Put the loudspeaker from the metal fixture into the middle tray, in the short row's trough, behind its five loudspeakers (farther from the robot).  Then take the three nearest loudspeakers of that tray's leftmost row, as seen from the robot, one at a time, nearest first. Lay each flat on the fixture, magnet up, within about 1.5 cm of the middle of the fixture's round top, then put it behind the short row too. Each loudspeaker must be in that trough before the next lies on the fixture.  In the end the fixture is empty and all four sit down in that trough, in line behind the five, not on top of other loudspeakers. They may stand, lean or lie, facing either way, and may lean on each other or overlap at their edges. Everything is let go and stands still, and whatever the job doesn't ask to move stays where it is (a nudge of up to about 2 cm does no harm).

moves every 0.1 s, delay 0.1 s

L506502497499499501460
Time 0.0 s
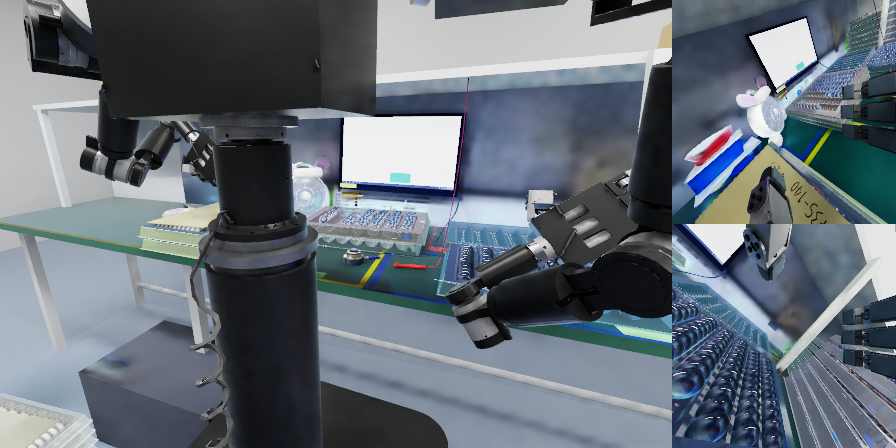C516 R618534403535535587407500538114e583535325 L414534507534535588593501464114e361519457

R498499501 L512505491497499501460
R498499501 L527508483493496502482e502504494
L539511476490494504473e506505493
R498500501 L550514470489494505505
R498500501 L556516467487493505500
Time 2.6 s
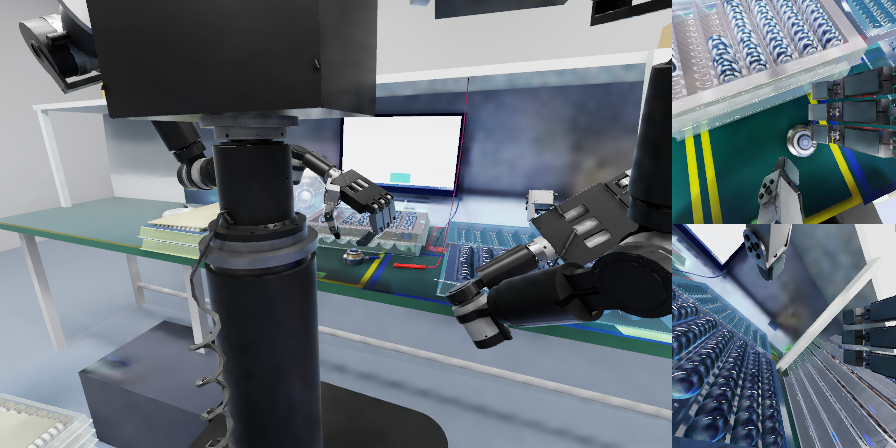C516 R618534403535535587407500538114e583535325 L507567456474590535597525509048e424518436

hold
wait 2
L508507499
L515515499
L510516499
L503514499
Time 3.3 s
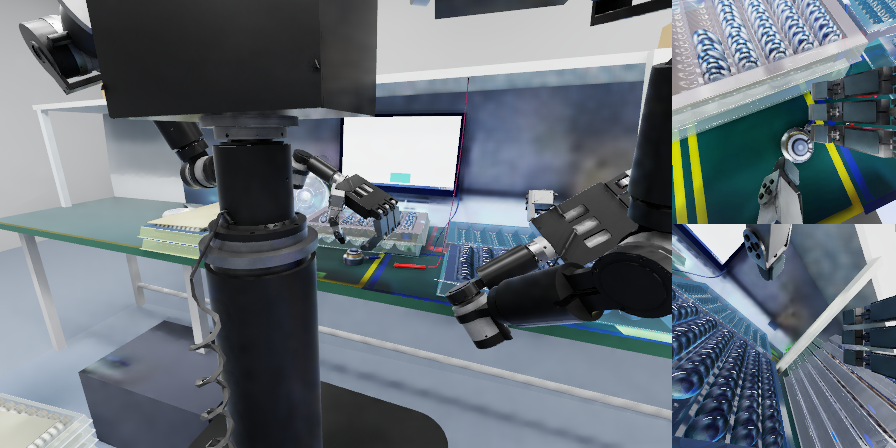C516 R618534403535535587407500538114e583535325 L510571456474590535597524508048e426517436

L502510500
L502509500
L504507500
L506506500
L506504500
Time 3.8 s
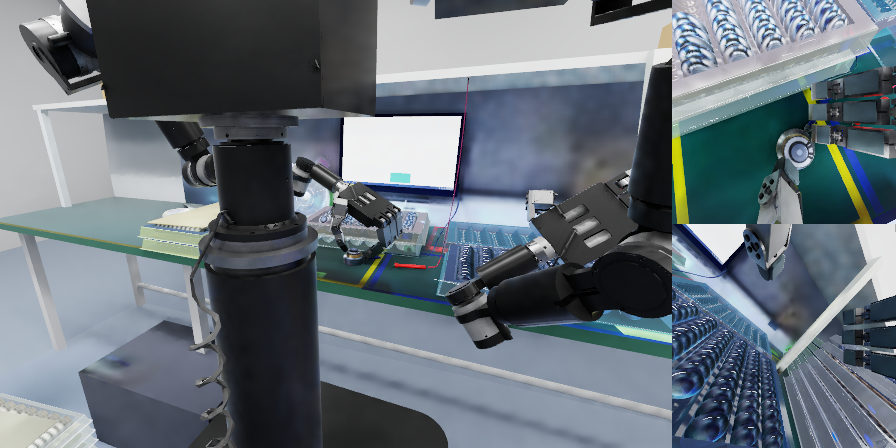C516 R618534403535535587407500538114e583535325 L512576455474590535597525508048e427516437

L505503500
L503502501
L502501501
hold
hold
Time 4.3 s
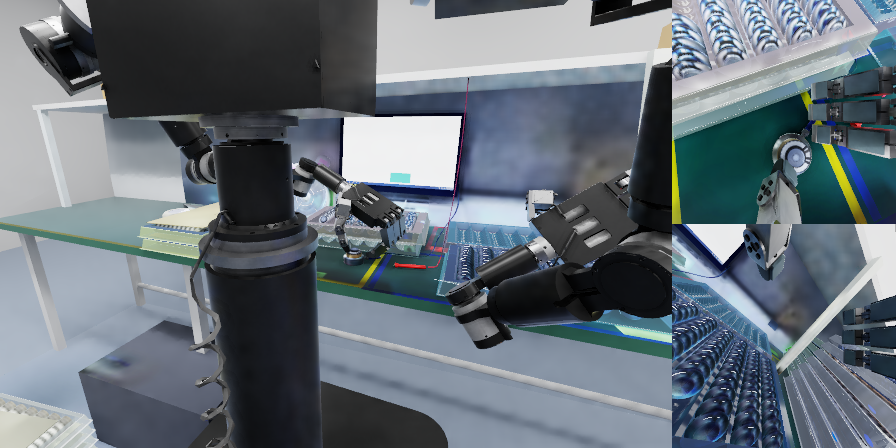C516 R618534403535535587407500538114e583535325 L514576456474590534597525508048e429514438

hold
hold
L500500501501501500474
L500500501501501500474
L501500500
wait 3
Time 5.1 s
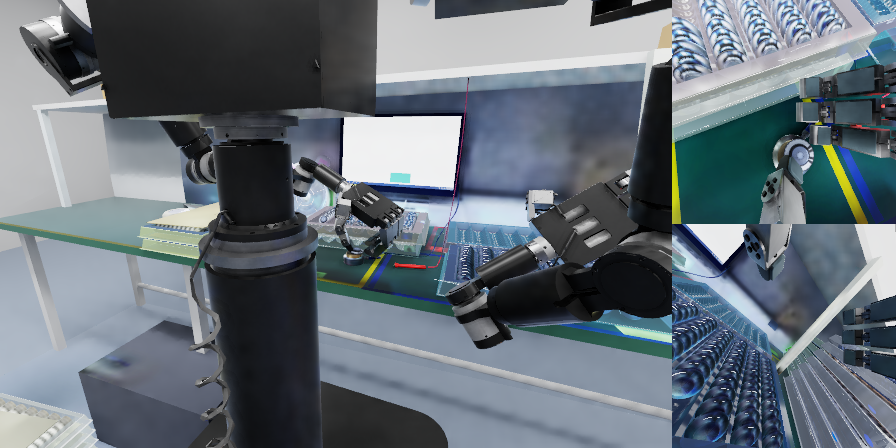C516 R618534403535535587407500538114e583535325 L514576456475590536597524508021e429514438

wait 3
L499491500
L500482500
L500480500
L500480500
L500489500
L500497500
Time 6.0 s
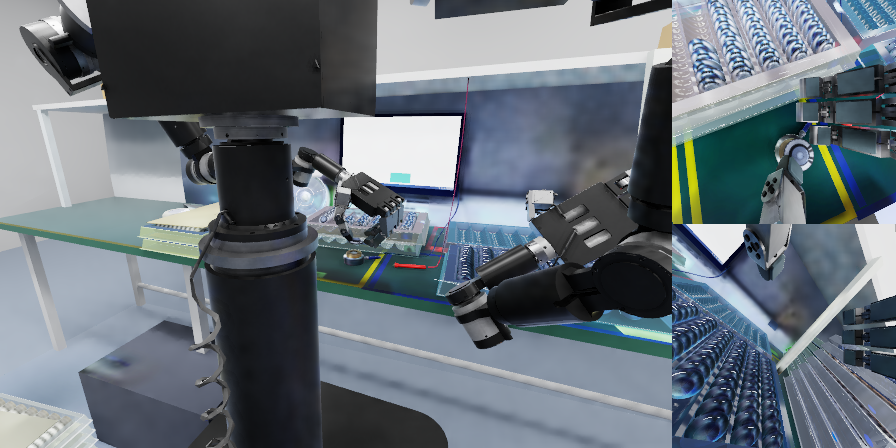C516 R618534403535535587407500538114e583535325 L514568456474590535597525508021e429515437

hold
hold
L500495505501498499500
L501490509501496498500
L501480520502491496500
L501472529504486495500
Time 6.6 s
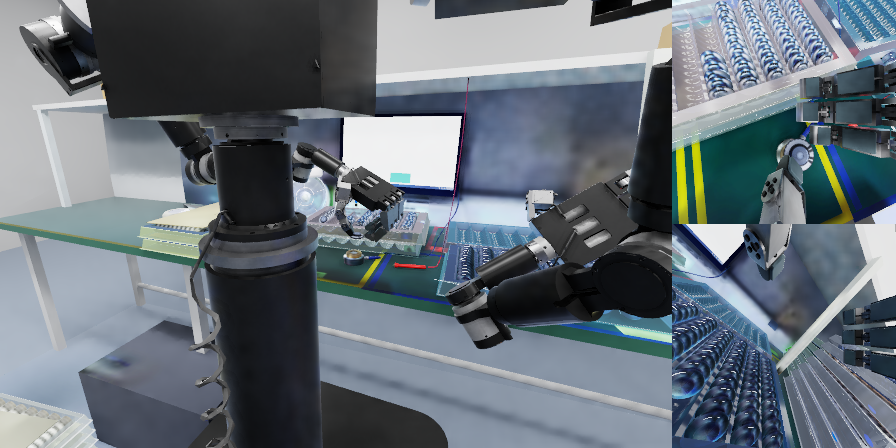C516 R618534403535535587407500538114e583535325 L514564459475590536597522512021e428515436

L501476543506480493500
L501480555508475491500
L500490561508472490500
L501497561508471490500
L501500561508471490500
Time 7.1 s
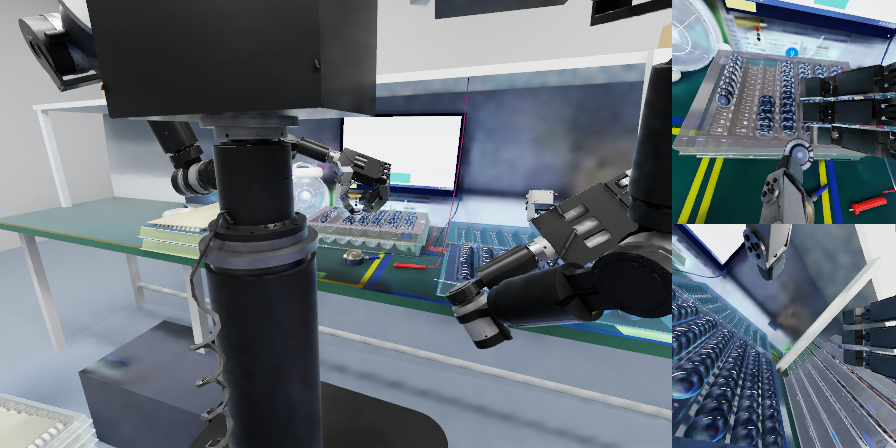C516 R618534403535535587407500538114e583535325 L514554486473589537584504554021e424520431

L501499562508471489500
L501500561507471489500
L502501560507471490500
L502504552506475491500
L502509543504479491500
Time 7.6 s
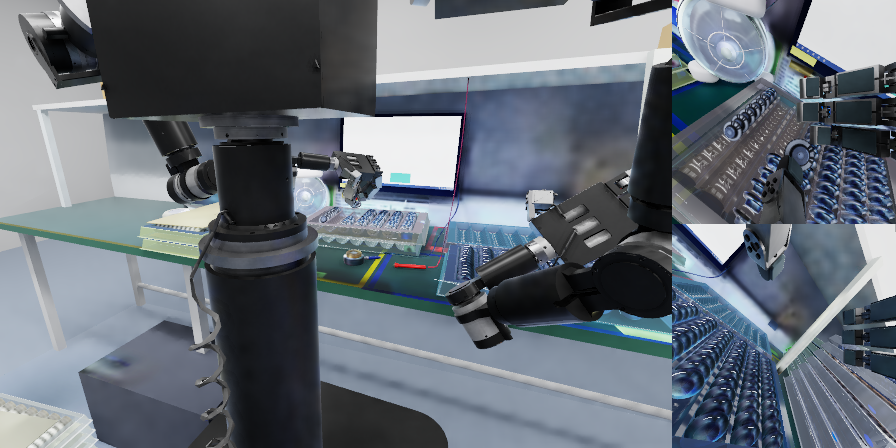C516 R618534403535535587407500538114e583535325 L513555519469588537545479587022e427520423

L502508528502486493500e511491506
L502508515499491495500
L502503506499496497500
L502500501
hold
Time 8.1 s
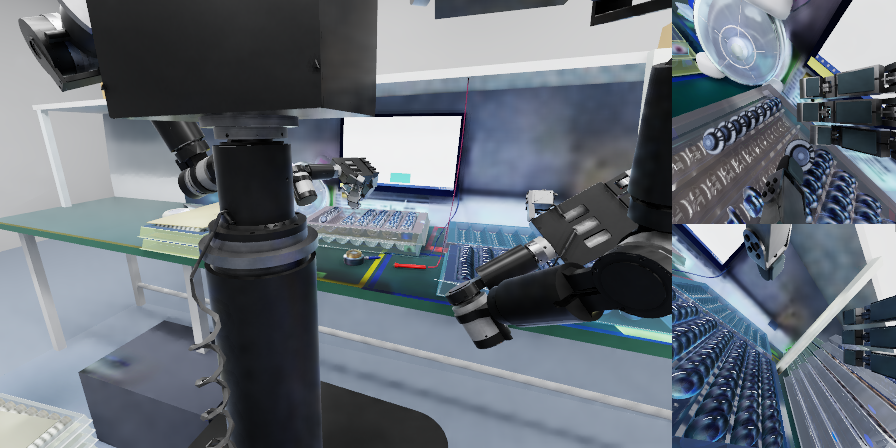C516 R618534403535535587407500538114e583535325 L513558530469588535526473593022e433516425

hold
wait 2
L502502505
L503504510
L507507521
L510510529
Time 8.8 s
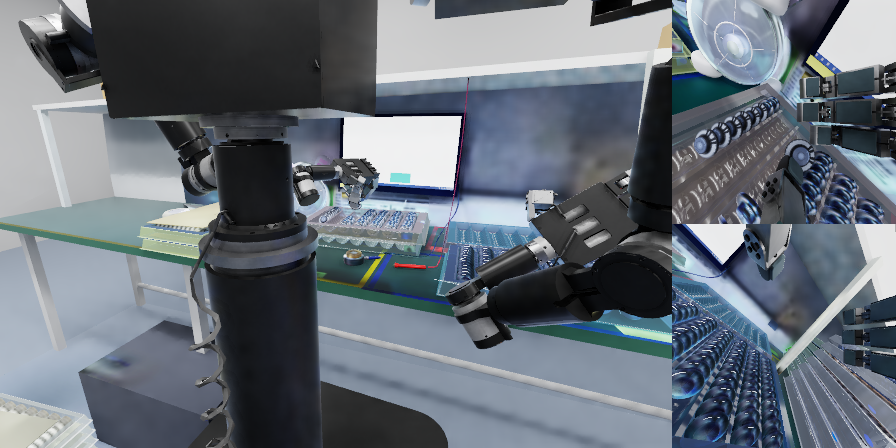C516 R618534403535535587407500538114e583535325 L515560533469588535527473592022e435513428

L509511524
L507512516
L504512509
L501508504
L500504501
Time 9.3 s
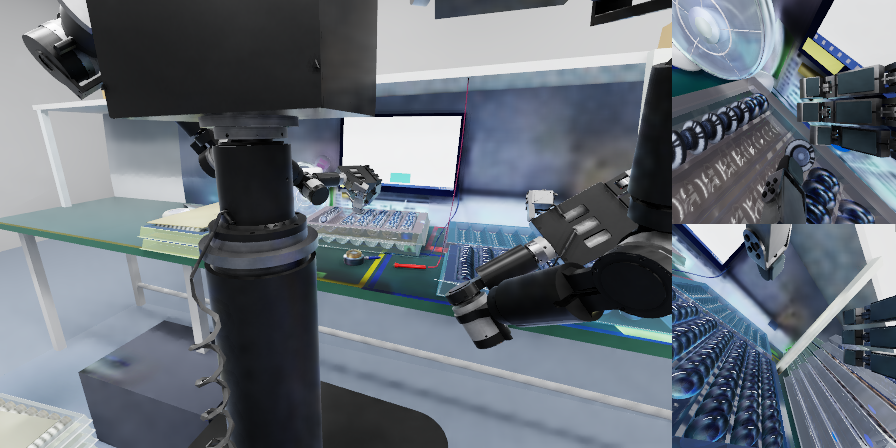C516 R618534403535535587407500538114e583535325 L518566541469588535527473593022e440503442

hold
hold
hold
hold
L500500500500500501519
L500500500500500501519
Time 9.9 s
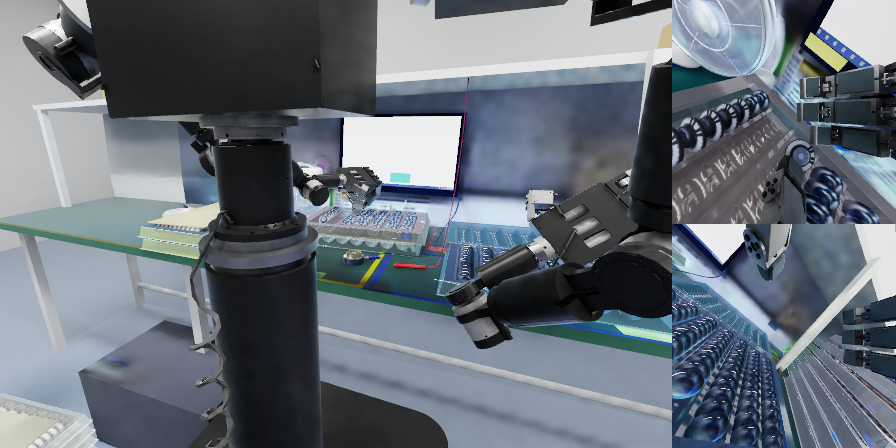C516 R618534403535535587407500538114e583535325 L518567541469589534526473593028e440502444

L500499500500500500505
hold
hold
hold
hold
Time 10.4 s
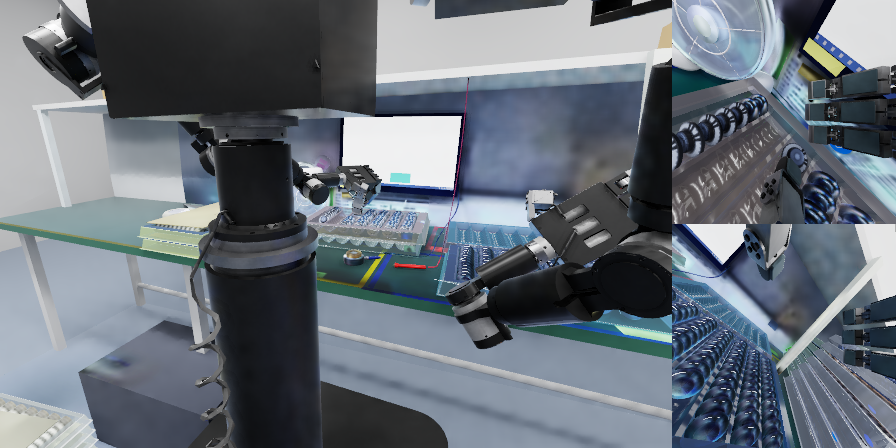C516 R618534403535535587407500538114e583535325 L518566542469589535526473593039e440503443

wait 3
L500493500
L500485500
L495479497500501500500
L490476493498501499500
L474485483494503498500
L462493479492504497500
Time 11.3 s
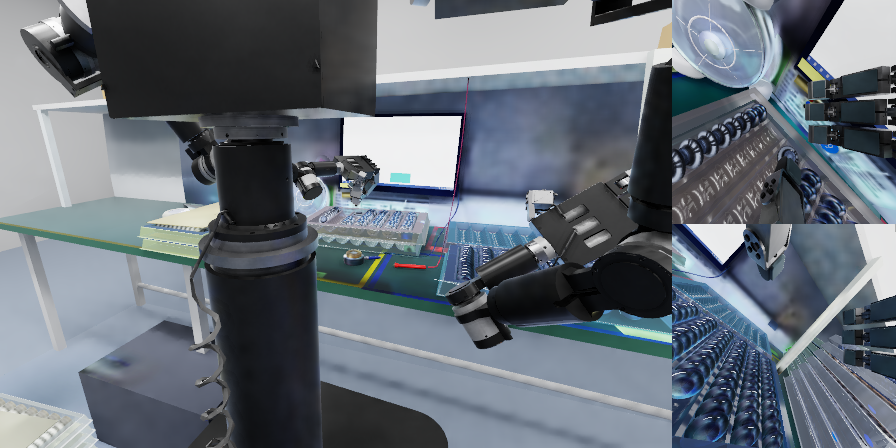C516 R618534403535535587407500538114e583535325 L516556540474591531526476594039e434511437

L471496483496503498500e452532498
L463498477494504497500e447530498
L454497470489505495500
L453504474491505497500
L460510478492504497500
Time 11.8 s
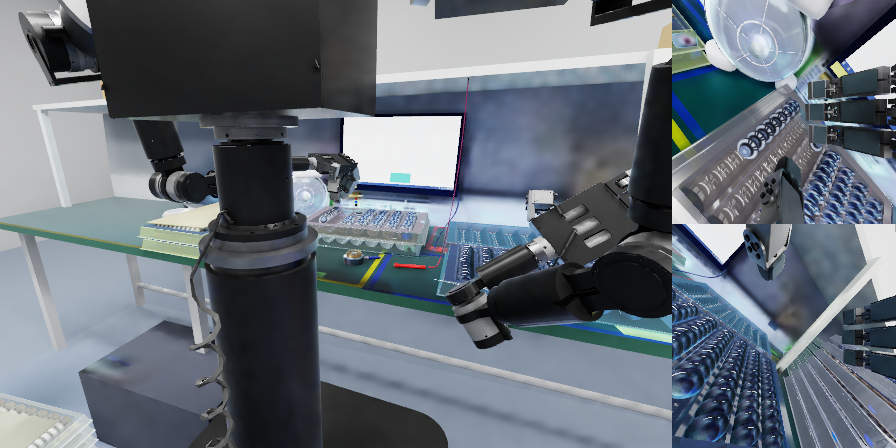C516 R618534403535535587407500538114e583535325 L499553528484597517530488595039e409527434

L476514484494503497500
L487516492497502499500
L495510496
L499502499e504500496
Le505500496
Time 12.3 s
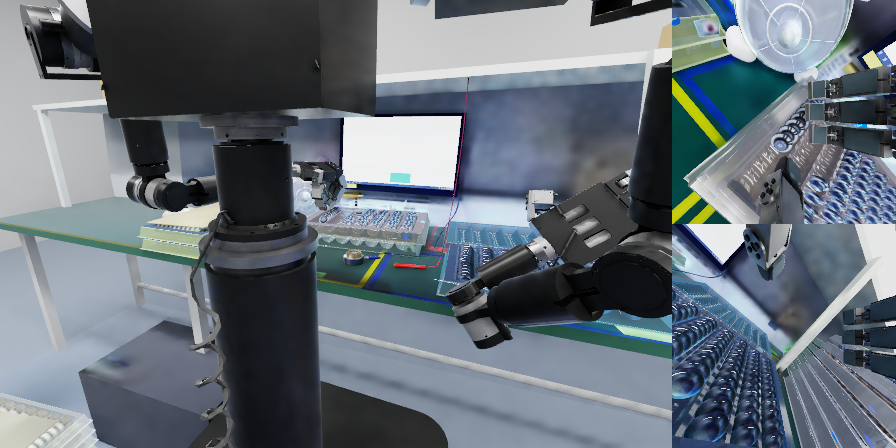C516 R618534403535535587407500538114e583535325 L488559521489599510534495594039e398531431

hold
hold
hold
L499514505500500500485
L498527509500500500485
L499525504
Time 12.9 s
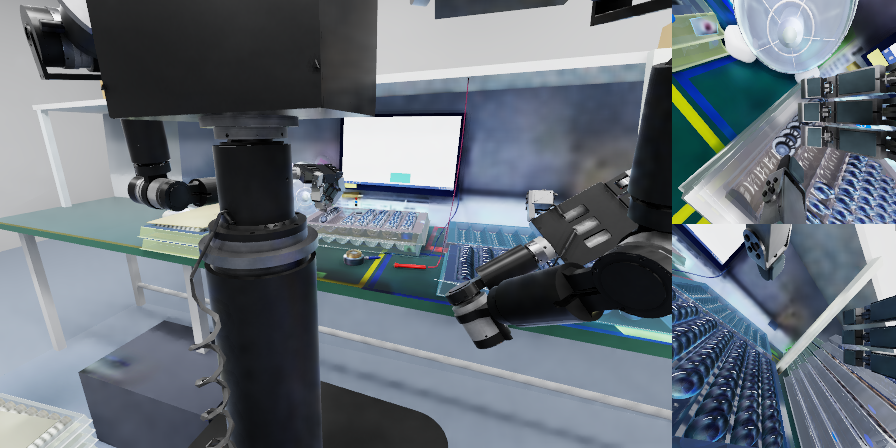C516 R618534403535535587407500538114e583535325 L487564523487599511534494594023e399531430

L501519499
L500507496
L499500494
L498498493
L497497492
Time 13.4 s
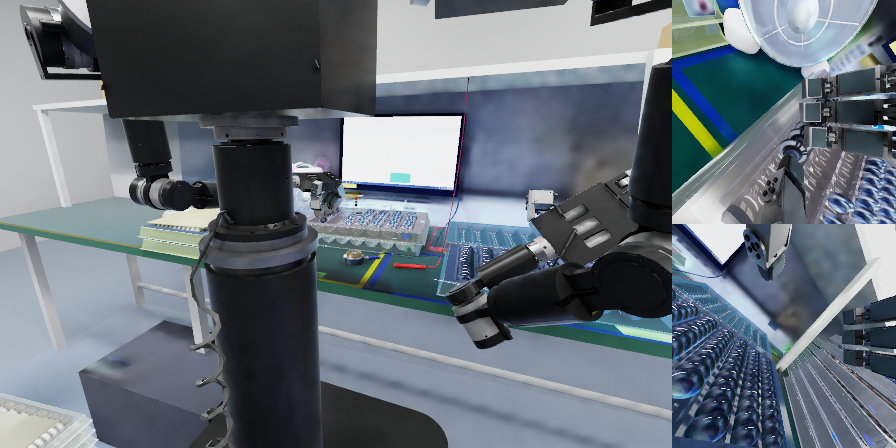C516 R618534403535535587407500538114e583535325 L486568522488599510534494594024e401531429

L497498493
L497498493
L499499495
hold
hold
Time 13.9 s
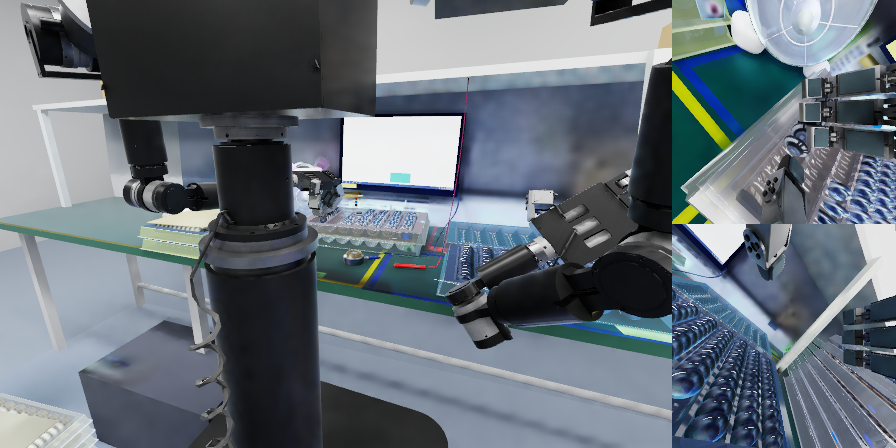C516 R618534403535535587407500538114e583535325 L485567520489599510534494594024e399532426

hold
L499500498
L499498497
L499498498
L500498499
L500498500
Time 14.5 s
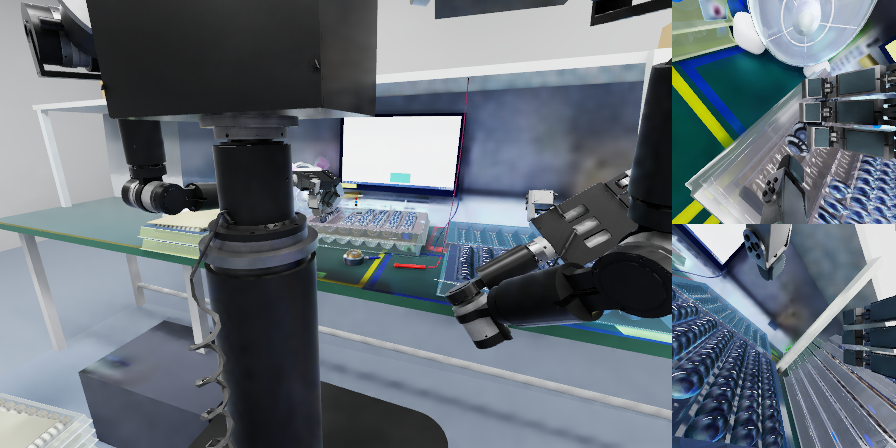C516 R618534403535535587407500538114e583535325 L485566519488599510533494594024e398532426

L500497500
L501497501
L501496502
L500494502
L500492503
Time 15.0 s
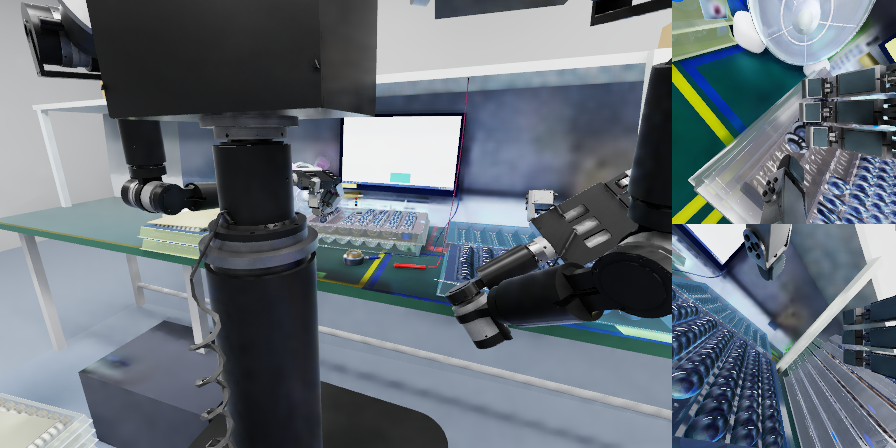C516 R618534403535535587407500538114e583535325 L485566518488599509534495594024e398532426

L501495502
L501498501
hold
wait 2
L503503507500499499495
L507507514500499500495
